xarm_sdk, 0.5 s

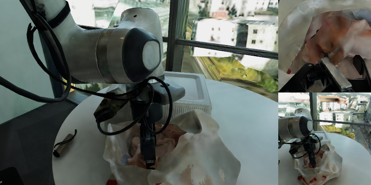R 452 4 95, -7 -21 -98, 70 68 -20, 46. Camera 198 -225 466, 60 65 -47, 73 -68 0
arm.set_servo_cartesian([451.6, 3.7, 95.3, -168.6, 5.6, 135.2])
arm.set_gripper_position(459)

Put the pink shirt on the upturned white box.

arm.set_servo_cartesian([450.5, 15.9, 129.1, -168.1, 5.3, 134.7])
arm.set_gripper_position(100)
